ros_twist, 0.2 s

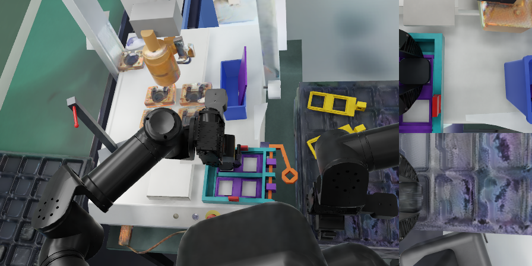R 230 -205 -40, 7 1 -100, -94 33 -6, 42. L 435 -25 29, 12 -8 -99, -36 -93 3, 37. Camera -1 -9 967, 50 3 -86, -25 -95 -18

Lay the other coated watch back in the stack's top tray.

right_twist: {linear: {x: 0.002, y: 0.000, z: 0.000}, angular: {x: 0.00, y: 0.00, z: 0.00}}
right_gripper: {position: 0.055}
left_twist: {linear: {x: 0.000, y: 0.000, z: 0.000}, angular: {x: 0.01, y: 0.00, z: 0.00}}
left_gripper: {position: 0.000}
